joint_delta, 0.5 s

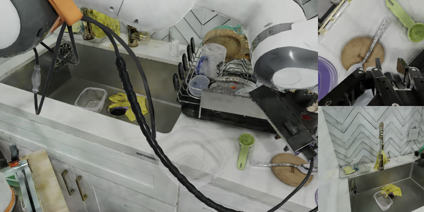R joints -10 24 -19 -92 23 118 -26, 643 -260 95, 16 15 -98, 19 96 18, 31. Camera 166 -468 562, 40 65 -64, 85 -52 0

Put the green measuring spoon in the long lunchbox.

R508402532357470582255508
